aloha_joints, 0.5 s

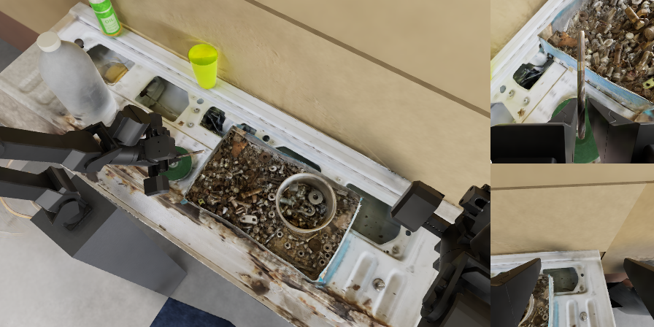R joints -1 70 74 -43 -1 0, 356 -311 389, 79 1 -62, 0 -100 -1, 86. L joints -14 70 11 10 8 33, 248 220 96, 58 -30 -75, -68 -68 -25, 8. Camera 42 -146 914, 33 24 -91, 60 -80 0
[-0.253, 1.230, 0.195, 0.171, 0.147, 0.568, 0.10, -0.012, 1.215, 1.298, -0.747, -0.015, 0.000, 1.00]

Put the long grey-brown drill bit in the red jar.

[-0.249, 1.185, 0.229, 0.084, 0.147, 0.565, 0.00, -0.012, 1.216, 1.298, -0.747, -0.015, 0.000, 1.00]
